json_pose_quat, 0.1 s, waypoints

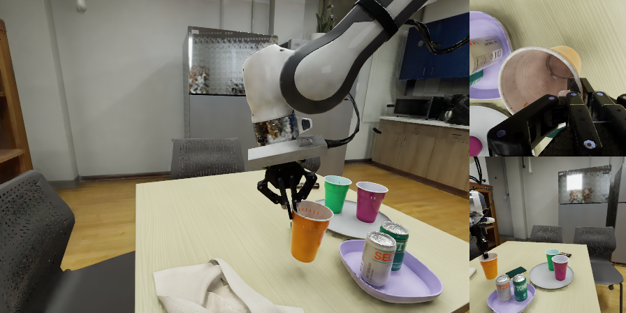R 466 135 152, -13 -23 -96, 48 84 -27, 8. Camera 94 444 403, 88 -39 -26, -40 -92 3
{"arm": {"position": [0.466, 0.135, 0.152], "rotation": [0.035, -0.254, -0.958, 0.129], "gripper": 0.008}}

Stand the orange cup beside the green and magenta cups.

{"arm": {"position": [0.478, 0.109, 0.171], "rotation": [0.037, -0.254, -0.957, 0.134], "gripper": 0.007}}
